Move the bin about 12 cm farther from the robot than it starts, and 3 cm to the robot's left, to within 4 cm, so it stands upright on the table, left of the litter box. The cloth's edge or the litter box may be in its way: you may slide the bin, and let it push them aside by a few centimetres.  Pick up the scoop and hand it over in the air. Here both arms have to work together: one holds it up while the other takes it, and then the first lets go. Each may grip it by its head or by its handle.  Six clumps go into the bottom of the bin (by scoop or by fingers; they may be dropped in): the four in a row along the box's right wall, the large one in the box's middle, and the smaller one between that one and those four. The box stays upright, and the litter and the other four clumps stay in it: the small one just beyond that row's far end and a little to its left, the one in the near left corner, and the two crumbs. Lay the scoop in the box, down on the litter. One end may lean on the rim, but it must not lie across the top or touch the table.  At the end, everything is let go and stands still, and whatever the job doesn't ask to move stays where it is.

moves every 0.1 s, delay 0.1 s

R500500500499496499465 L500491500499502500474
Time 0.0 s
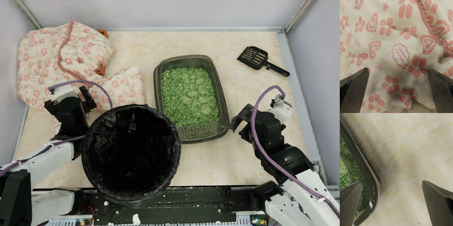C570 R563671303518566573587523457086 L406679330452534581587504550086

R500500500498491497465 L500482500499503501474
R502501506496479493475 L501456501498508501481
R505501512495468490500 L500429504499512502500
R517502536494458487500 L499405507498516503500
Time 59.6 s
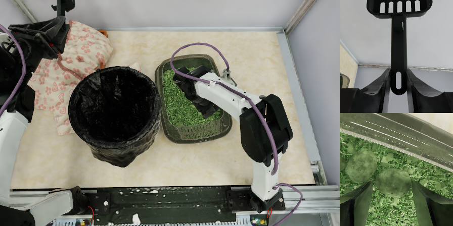C570 R536692327554582519548489413055 L429604352525502597494400503022

R502502497
R502502497
R502502497
R502502497498500499460
R502502497498500499460
R502502496498500498460
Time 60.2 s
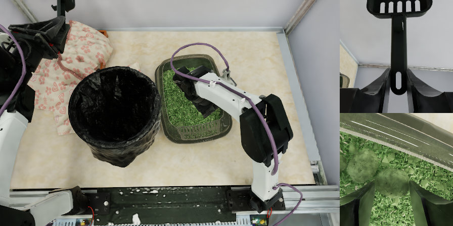C570 R536692327554582520548490413048 L429604352525502597494400503022

R502501496498500498460
R502501496498501498460
R502501496
R502501496
R502501496
R502501496
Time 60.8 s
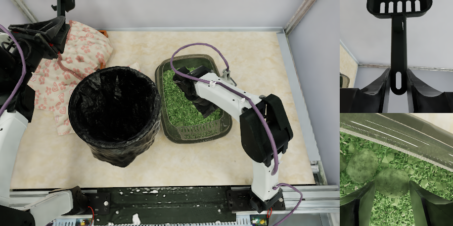C570 R536692327554582520548489413048 L429604352525502597494400503022

R501501497
R501501498
R499502499
hold
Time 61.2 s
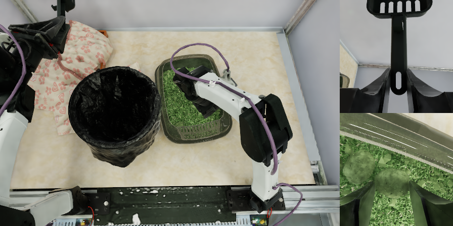C570 R536692326555581518547488413048 L429604352525502597494400503022

hold
hold
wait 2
R498493502
R498485503
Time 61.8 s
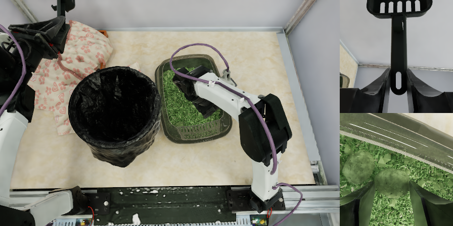C570 R537692326556581518547487413048 L429604352525502597494400503022

R496467507
R494450512
R492433518505497504490
R492424518507494504490
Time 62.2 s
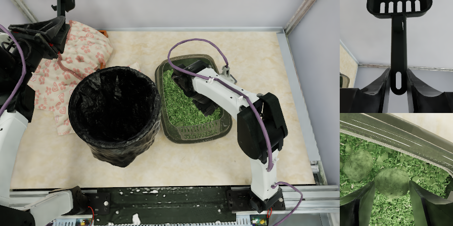C570 R536686327558580515547482414048 L429604352525502597494400503022

R494415511509483503490
R492403508512472502490
R483395506517459503490
R474386508523451504490
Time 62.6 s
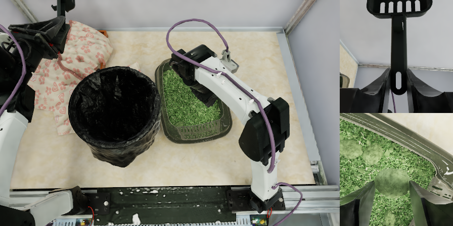C570 R533669328554581522559482422048 L429604352525502597494400503022

R468387511526446505490
R464392516528445505490
R461398518529444505490
R457399518529444506490
